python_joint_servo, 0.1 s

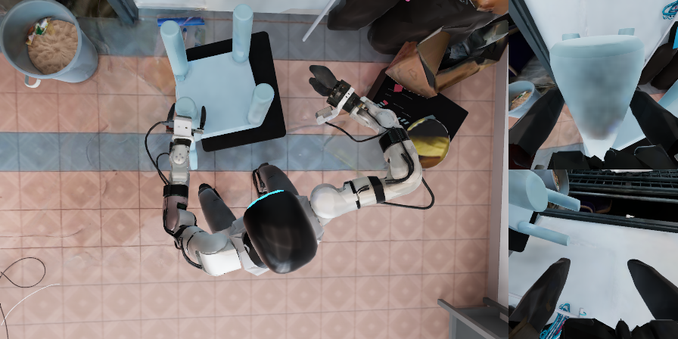R joints -100 -116 121 -2 -13 -33 -32, 293 -260 936, 86 47 -20, 14 16 98, 82. L joints -39 28 -44 35 -39 -8 -6, 373 76 727, 79 -49 -37, -53 -85 -2, 79. Camera 214 33 1801, -8 -6 -99, -41 -91 9
right.servo_j([-1.742, -2.032, 2.109, -0.034, -0.220, -0.570, -0.550])
right.gripper.move(0.082)
left.servo_j([-0.673, 0.484, -0.773, 0.602, -0.685, -0.148, -0.109])
left.gripper.move(0.079)

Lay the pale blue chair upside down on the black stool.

right.gripper.move(0.083)
left.servo_j([-0.607, 0.483, -0.820, 0.605, -0.673, -0.101, -0.091])
left.gripper.move(0.039)
